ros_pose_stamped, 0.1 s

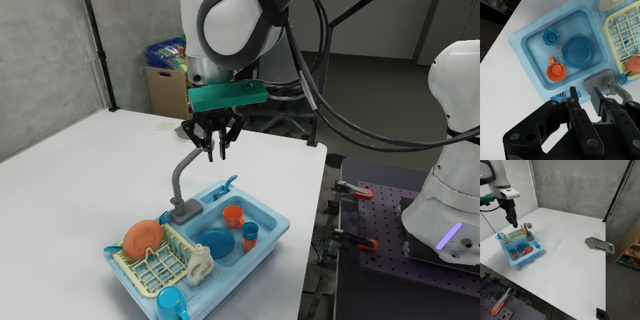R 502 75 300, -3 4 -100, 79 62 0, 25. Camera 289 549 640, 26 -78 -57, -95 -32 0
pose: {position: {x: 0.5025, y: 0.0749, z: 0.2998}, orientation: {x: -0.438, y: -0.898, z: -0.010, w: 0.020}}
gripper: {position: 0.0254}

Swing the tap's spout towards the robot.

pose: {position: {x: 0.5483, y: 0.0654, z: 0.3192}, orientation: {x: -0.317, y: -0.948, z: 0.001, w: 0.006}}
gripper: {position: 0.0143}
